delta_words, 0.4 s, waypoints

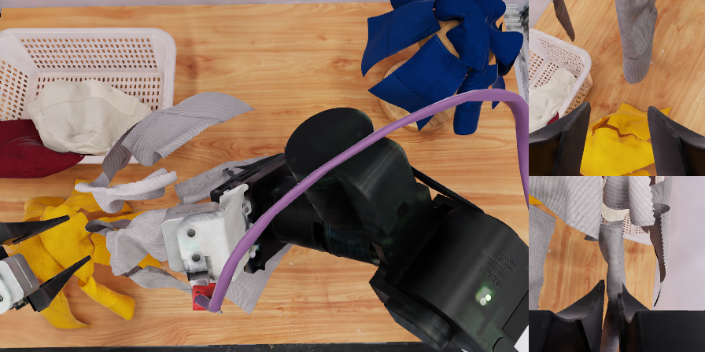R -37 443 125, -80 53 27, -12 -60 79, 12. L -254 572 79, 76 34 56, 48 29 -83, 55. Camera 823, 0 96 28, 100 0 0

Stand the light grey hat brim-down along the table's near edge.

R right 0 tipaway 0 close 12 L left 2 up 1 away 1 tipnear 1 open 1
